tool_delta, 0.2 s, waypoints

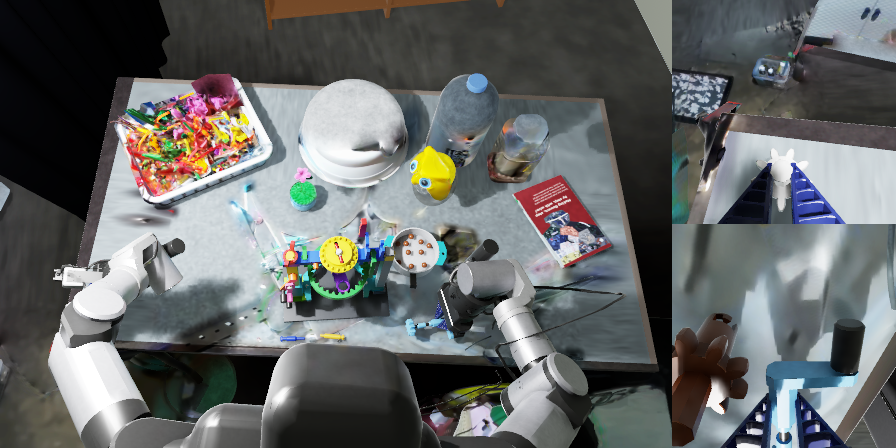R 284 1292 305, -13 99 -7, 22 -5 -97, 18. L -570 1219 346, -78 62 -8, -10 -1 99, 15. Camera 1326, 2 91 40, 100 -2 0

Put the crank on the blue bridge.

R496501480500500499487 L500500500500500500485
